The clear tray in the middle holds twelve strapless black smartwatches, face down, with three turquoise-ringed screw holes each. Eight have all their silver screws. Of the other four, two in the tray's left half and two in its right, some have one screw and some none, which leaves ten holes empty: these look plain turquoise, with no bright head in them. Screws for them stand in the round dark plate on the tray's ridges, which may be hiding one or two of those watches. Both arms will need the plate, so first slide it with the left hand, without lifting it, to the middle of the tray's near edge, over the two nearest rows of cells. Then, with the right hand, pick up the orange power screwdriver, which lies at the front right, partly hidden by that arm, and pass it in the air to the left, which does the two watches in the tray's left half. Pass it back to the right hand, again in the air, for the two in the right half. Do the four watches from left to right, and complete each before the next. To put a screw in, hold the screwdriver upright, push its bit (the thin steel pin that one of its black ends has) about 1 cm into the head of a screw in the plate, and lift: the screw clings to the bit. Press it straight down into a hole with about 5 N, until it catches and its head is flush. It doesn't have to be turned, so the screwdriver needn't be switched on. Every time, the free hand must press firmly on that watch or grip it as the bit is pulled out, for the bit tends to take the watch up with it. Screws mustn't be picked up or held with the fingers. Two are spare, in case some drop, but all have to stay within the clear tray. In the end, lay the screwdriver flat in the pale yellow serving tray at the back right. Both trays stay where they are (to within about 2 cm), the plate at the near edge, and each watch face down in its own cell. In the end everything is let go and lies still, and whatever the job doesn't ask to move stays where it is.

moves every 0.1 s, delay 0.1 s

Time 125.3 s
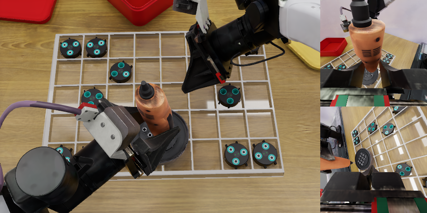C565 R506654332420559490526550583000 L501634308576495565565498424045

L498502498
hold
hold
hold
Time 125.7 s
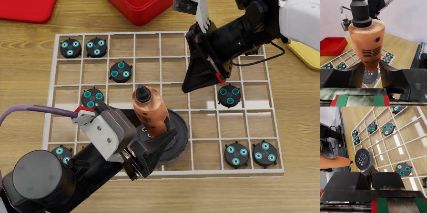C565 R506654333419558490526550583000 L500634307576494565565498424045

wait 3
L500503499499500501490
L500504499498500501490
L500507499497500502490
L500510500496500502490
